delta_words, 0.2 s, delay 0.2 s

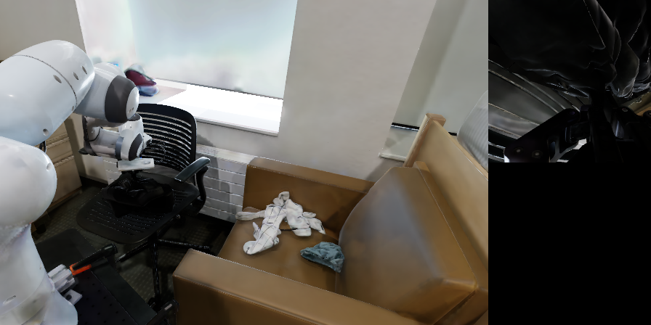R -464 665 1013, -21 93 30, -92 -8 -38, 9. Camera 818, 3 49 87, 100 -6 0

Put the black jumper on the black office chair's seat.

R left 1 down 19 tipaway 0 close 9
